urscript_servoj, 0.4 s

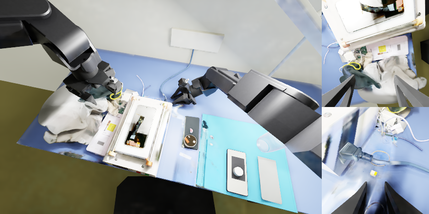R joints -48 10 55 -31 23 65 -39, 587 -40 25, -11 83 -54, 99 14 1, 28. L joints 87 -46 -102 102 57 -61 -56, 473 201 235, -2 -5 -100, -85 52 -1, 63. Torso joints 62. Base. Camera 221 25 587, 50 -1 -86, -1 -100 0
servoj([-0.8431, 0.1827, 0.9608, -0.5378, 0.4014, 1.1305, -0.6888]) # right
rq_move(183) # right
servoj([1.5146, -0.8084, -1.7887, 1.7754, 0.9874, -1.0706, -0.9728]) # left
rq_move(94) # left
set_torso([0.062])
set_base([0.000, 0.000, 0.0000])

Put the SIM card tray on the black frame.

servoj([-0.8404, 0.1770, 0.9601, -0.5378, 0.4014, 1.1288, -0.6893]) # right
rq_move(181) # right
rq_move(91) # left
set_base([0.000, 0.000, -0.0002])
